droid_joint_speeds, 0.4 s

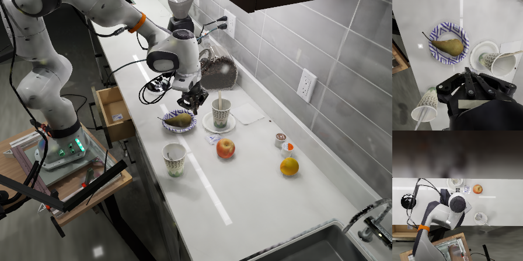R joints -50 2 11 -135 3 144 69, 419 -329 121, 11 -4 -99, 94 -33 12, 0. Camera -191 -1013 876, 49 54 -68, 74 -67 0

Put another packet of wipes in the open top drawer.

[-0.04, 0.36, -0.09, 0.44, -0.04, -0.09, -0.08, 1.00]
